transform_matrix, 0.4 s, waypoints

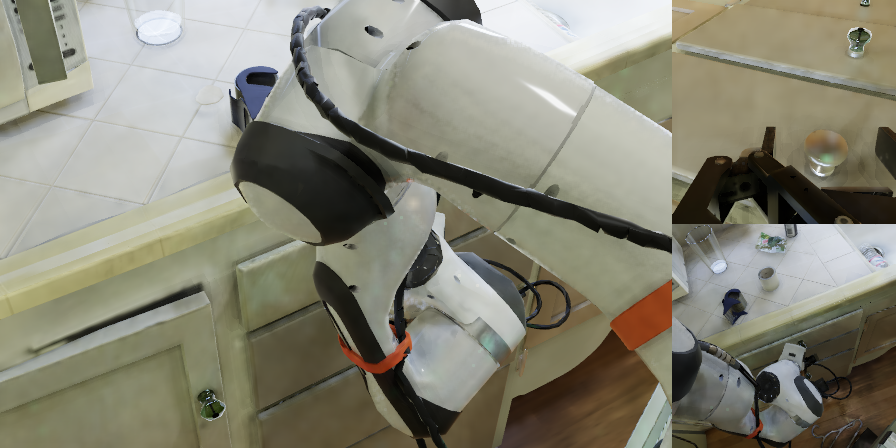R 403 -263 -269, 20 -45 -87, 41 84 -34, 75. Camera 40 468 757, 37 -57 -73, -84 -55 0
matrix: -0.889 0.413 0.201 0.403 0.290 0.844 -0.451 -0.263 -0.355 -0.342 -0.870 -0.269; gripper: 0.075

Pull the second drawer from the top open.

matrix: -0.886 0.418 0.201 0.404 0.293 0.839 -0.458 -0.264 -0.360 -0.347 -0.866 -0.267
